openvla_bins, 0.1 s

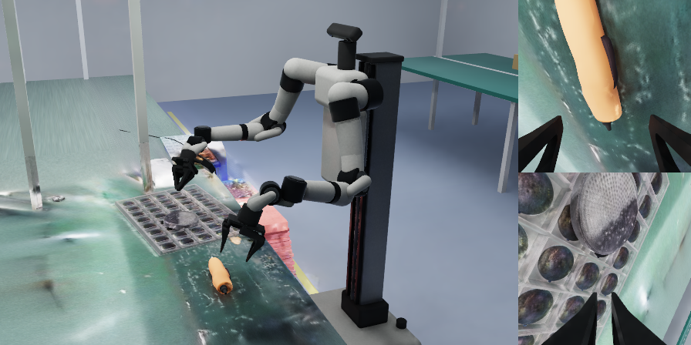R -278 50 1981, -23 89 -40, -26 -45 -85, 11. L -65 216 1543, -36 92 15, 93 35 11, 71. Camera 826, 0 -94 -34

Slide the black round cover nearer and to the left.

122 136 124 132 136 126 0 122 133 127 130 128 115 190
